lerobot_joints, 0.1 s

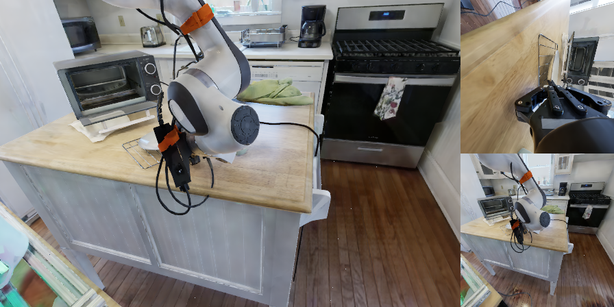R joints -12 32 -25 -128 71 100 -69, 454 -94 32, 28 83 -49, 17 46 87, 3. Camera 25 -564 383, 70 47 -53, 53 -85 -5
{"j1.pos": -12.0, "j2.pos": 31.8, "j3.pos": -25.3, "j4.pos": -127.6, "j5.pos": 70.8, "j6.pos": 99.9, "j7.pos": -69.4, "grip.pos": 4}

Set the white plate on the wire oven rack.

{"j1.pos": -12.0, "j2.pos": 32.4, "j3.pos": -24.9, "j4.pos": -127.1, "j5.pos": 71.4, "j6.pos": 101.2, "j7.pos": -69.4, "grip.pos": 0}
